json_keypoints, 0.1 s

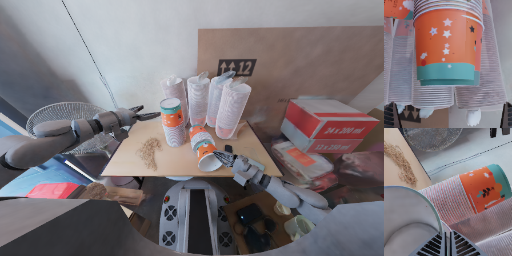R 259 -103 185, 66 75 -10, 34 -18 92, 4. L 383 258 392, 84 -48 -26, 50 87 1, 119. Base. Camera -110 22 708, 74 2 -67, 1 -100 -1
{"right": {"points": [179.8, -192.9, 196.5, 254.5, -100.9, 173.8, 262.7, -105.2, 195.9]}, "left": {"points": [282.9, 315.7, 423.5, 418.1, 318.4, 392.9, 348.8, 197.9, 391.3]}, "base": [0.0, 0.0, 0.000]}

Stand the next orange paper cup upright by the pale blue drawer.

{"right": {"points": [170.8, -192.2, 203.1, 244.1, -99.4, 179.9, 252.8, -104.0, 198.7]}, "left": {"points": [282.9, 315.7, 423.5, 418.4, 318.8, 392.9, 348.6, 197.5, 391.4]}, "base": [-0.3, -0.2, 0.000]}
